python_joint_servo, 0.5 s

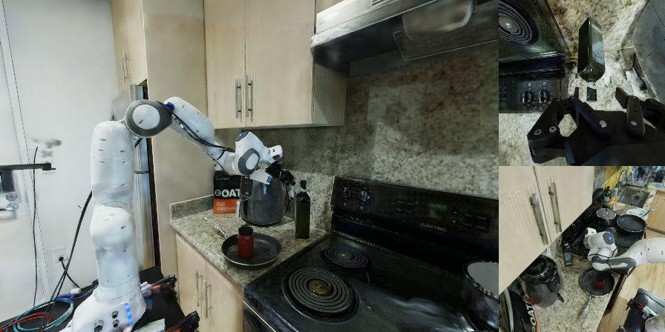R joints -5 5 -3 -122 -8 176 7, 717 -87 309, 73 -11 -67, 14 99 -1, 70. Camera -36 -738 541, 61 78 -15, 79 -62 -1
arm.servo_j([-0.083, 0.081, -0.053, -2.138, -0.142, 3.077, 0.119])
arm.gripper.move(0.070)

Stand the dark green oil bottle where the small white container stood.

arm.servo_j([-0.081, 0.075, -0.052, -2.144, -0.118, 3.074, 0.109])
